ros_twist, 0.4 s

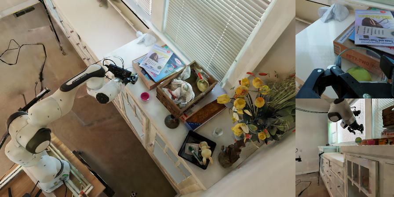R 740 -18 120, 84 25 -48, 28 -96 1, 70. Camera 239 -595 1245, 34 29 -89, 66 -75 0

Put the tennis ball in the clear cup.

twist: {linear: {x: -0.002, y: 0.000, z: 0.000}, angular: {x: 0.00, y: 0.00, z: 0.00}}
gripper: {position: 0.070}
